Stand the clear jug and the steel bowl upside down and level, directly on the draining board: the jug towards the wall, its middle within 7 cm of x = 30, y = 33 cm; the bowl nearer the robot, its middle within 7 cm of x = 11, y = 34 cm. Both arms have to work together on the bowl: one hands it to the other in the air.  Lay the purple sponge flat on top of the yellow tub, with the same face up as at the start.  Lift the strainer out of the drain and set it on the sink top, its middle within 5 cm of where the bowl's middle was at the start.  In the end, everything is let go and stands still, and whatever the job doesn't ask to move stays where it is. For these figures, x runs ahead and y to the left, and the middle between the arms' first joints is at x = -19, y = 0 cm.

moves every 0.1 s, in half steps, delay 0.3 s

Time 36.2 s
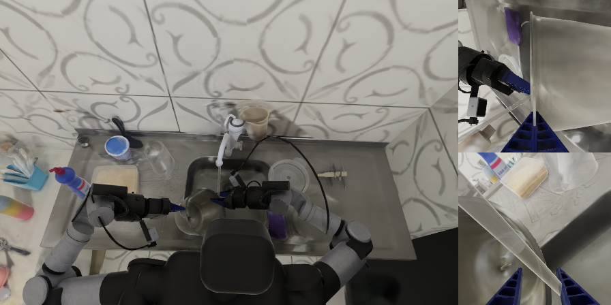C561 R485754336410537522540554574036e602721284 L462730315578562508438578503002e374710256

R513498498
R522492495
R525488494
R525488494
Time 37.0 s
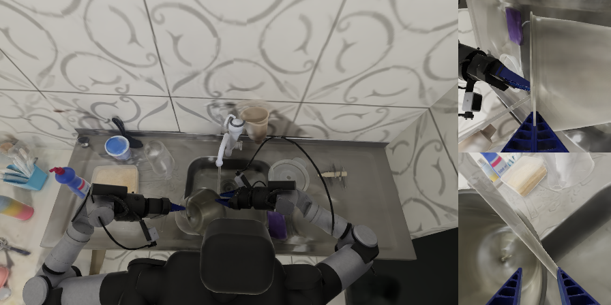C561 R491752334410538521540554574036e606719280 L462730315578561508438579503002e374710256

R526488493
R523490493
R523494493 L494500499506504501498
R526498493 L487500499511506502498
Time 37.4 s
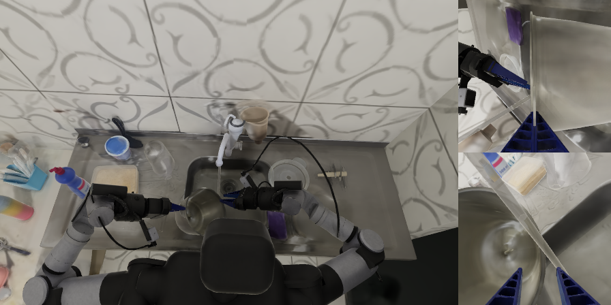C561 R496750333410537521540554574036e608717276 L462730315579561508438579503002e374710256

R528500494 L483502501511508502498
R528498494 L482502503511508502498
R528498494 L481502500512508503498
R518500494 L488500500508504503498
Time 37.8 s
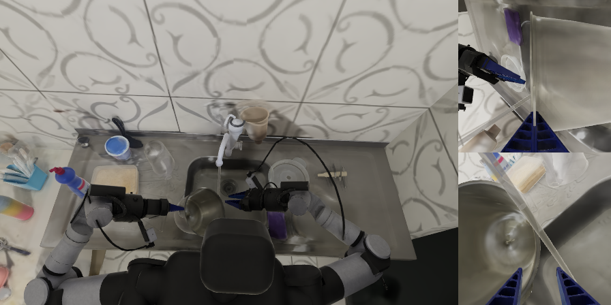C561 R501749331410537521540554574036e611716272 L461730315578561508438578509002e374712255

R519500495 L488502500505504503498e499496494
R524498491 L484504499510508504498
R528500494 L479504499511508505498
R528500494 L481502500511508502498
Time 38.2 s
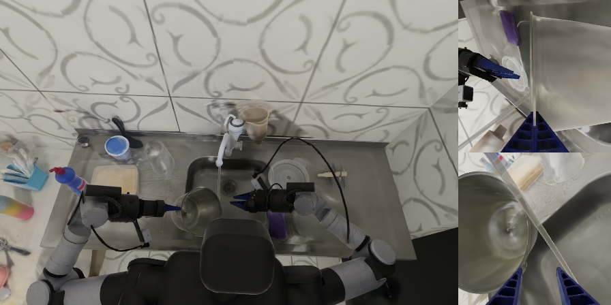C561 R506749330410537521540554574036e613715268 L458730315578562509438576518002e375714254

R530500493 L481502500512508503498
R531502496498502499500 L480502502512510503498
R531502496498504496500 L478502501514510504498
R529502495498504496500 L478502501517510503498
